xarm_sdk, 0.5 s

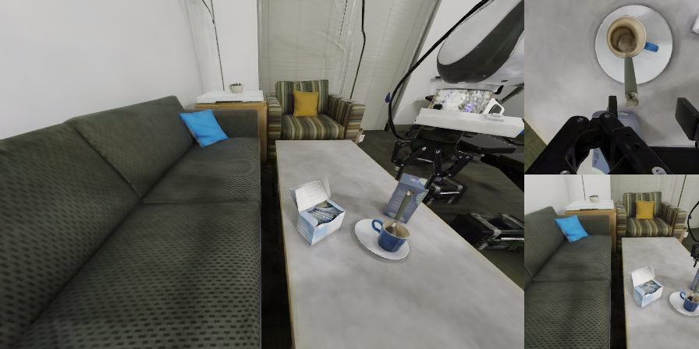R 652 1 192, -11 14 -98, 77 64 1, 60. Camera 363 458 454, 83 -14 -55, -17 -99 -2
arm.set_servo_cartesian([652.1, 1.1, 191.6, 179.6, -10.3, 130.1])
arm.set_gripper_position(576)

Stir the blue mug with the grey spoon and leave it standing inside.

arm.set_servo_cartesian([647.9, -5.8, 264.8, 180.2, -11.0, 130.3])
arm.set_gripper_position(575)
